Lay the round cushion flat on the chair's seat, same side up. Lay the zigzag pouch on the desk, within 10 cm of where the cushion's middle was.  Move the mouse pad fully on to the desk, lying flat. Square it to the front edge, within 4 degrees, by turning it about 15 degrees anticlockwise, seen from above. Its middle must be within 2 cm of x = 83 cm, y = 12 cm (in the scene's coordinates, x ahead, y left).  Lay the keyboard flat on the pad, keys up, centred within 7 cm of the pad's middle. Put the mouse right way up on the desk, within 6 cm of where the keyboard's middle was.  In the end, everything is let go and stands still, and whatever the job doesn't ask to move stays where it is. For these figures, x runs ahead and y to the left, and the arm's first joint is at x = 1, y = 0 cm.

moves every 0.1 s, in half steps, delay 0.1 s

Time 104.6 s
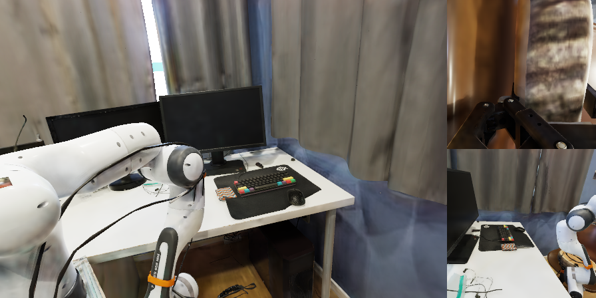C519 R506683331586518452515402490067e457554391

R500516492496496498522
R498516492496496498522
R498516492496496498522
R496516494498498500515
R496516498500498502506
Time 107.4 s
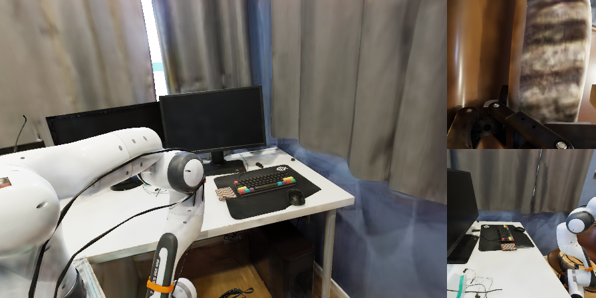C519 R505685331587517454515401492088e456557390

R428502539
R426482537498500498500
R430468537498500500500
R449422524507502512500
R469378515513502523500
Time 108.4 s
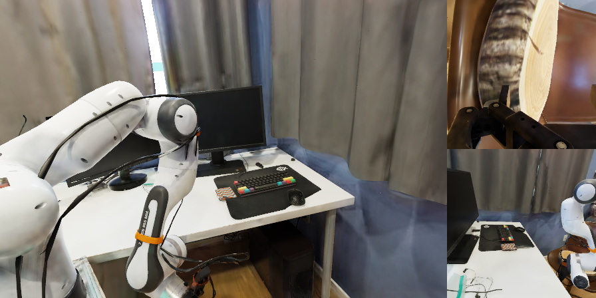C519 R492664342575545451537411476088e457518388

R568322579533564527500
R566338587535568524500
R560356595537568522500
R557382604541568520500
R559404611543570516500
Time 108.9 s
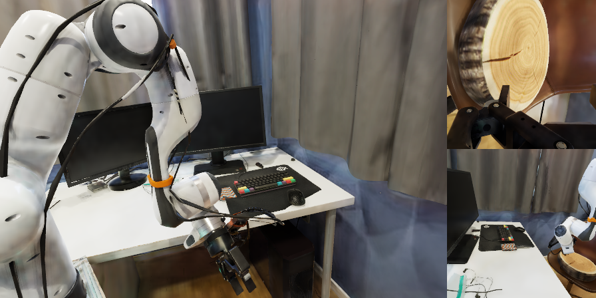C519 R505633355543566438532425443088e453480363

R561432617547570512500
R564452621548568510500
R564472623550568506500
R564486625550568504500
R564500629552568500500
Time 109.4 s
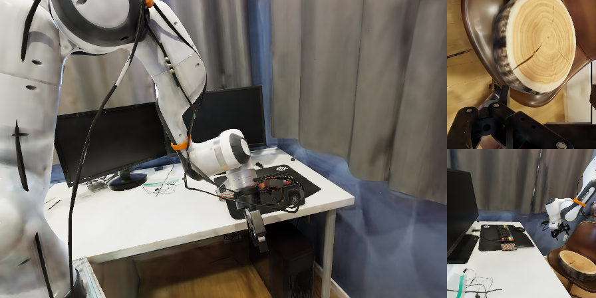C519 R517617372514584448503447415088e450472354

R566514633552568498500
R566526637552568498500
R568532639550572498500
R569534643548576498500
R571532647548578498500
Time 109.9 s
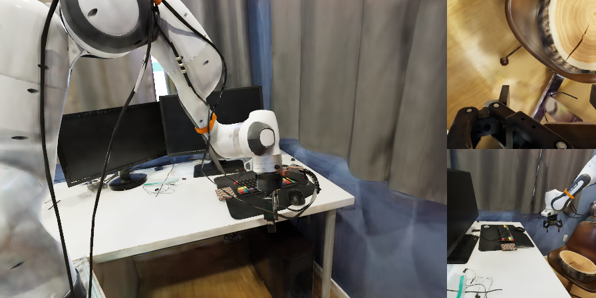C519 R529614390501597474466476409088e455475352

R573532651544580498500
R575530653542582500500
R575530655540584502500
R577532657538584504500
R579532657536584508500
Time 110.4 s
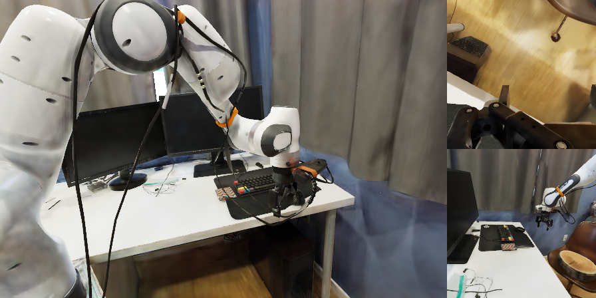C519 R542615411499600500427499432088e463483354

R579534657535586510500
R581534660533586511500
R582536662531586513500
R576536663529582513500
R573538659529580513500
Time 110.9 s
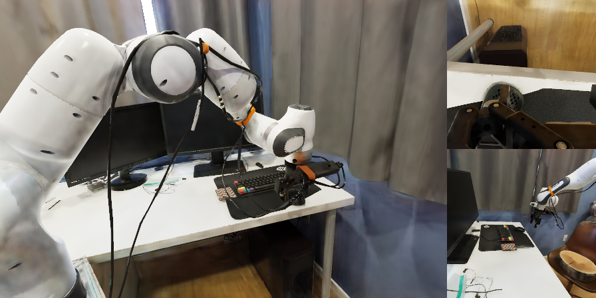C519 R557615431501598519403505477088e470495359

R558538633523564511500
R547536610518552509500
R528534581510534508500
R515530561508520506500
R502528548504512504500
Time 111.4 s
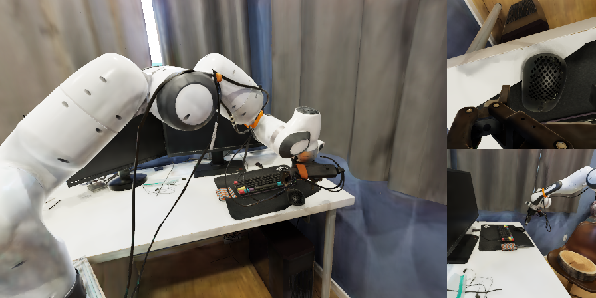C519 R567617446505596529400502509088e474507364

R496526542504508504500
R492524538502506504500
R490524539502506504500
R492522534502504504500
R495514524
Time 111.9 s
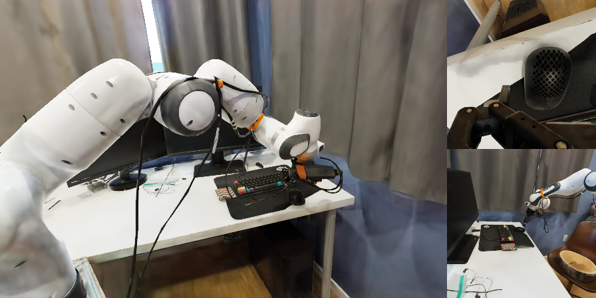C519 R567619450505595530401501513088e475510366

R502504510
R506496500
R506492494
R500494492
R496496494
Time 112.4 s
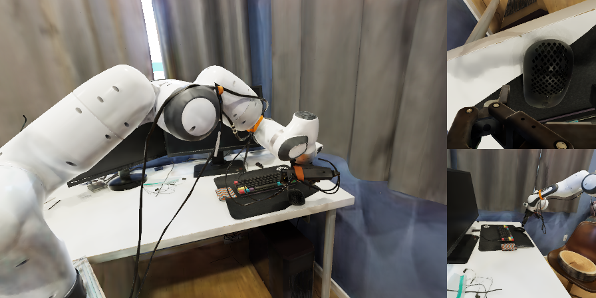C519 R567620452505595531401500514088e474514368

R494500496
R494500496
R494498496
R496498496
R494498498
R494498498
R494498500
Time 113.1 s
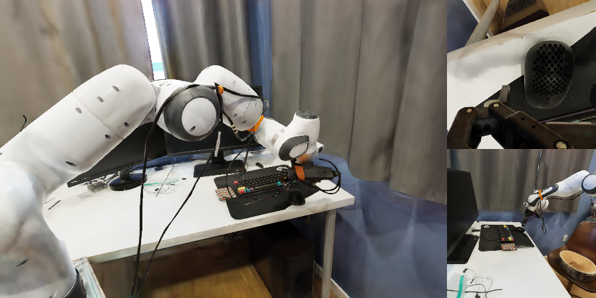C519 R567620452504595531401500514088e475513368

R494498500
R496498498
R498496498
R498496498
R500496498
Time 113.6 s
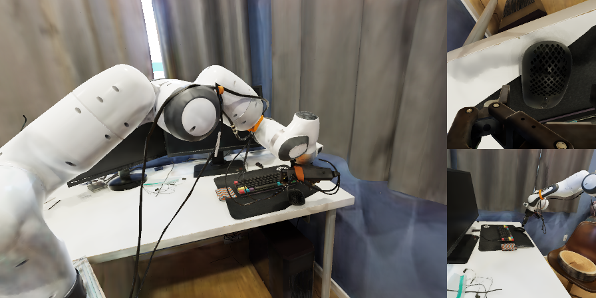C519 R567620452504595531401499514088e475513368

hold
hold
hold
hold
hold
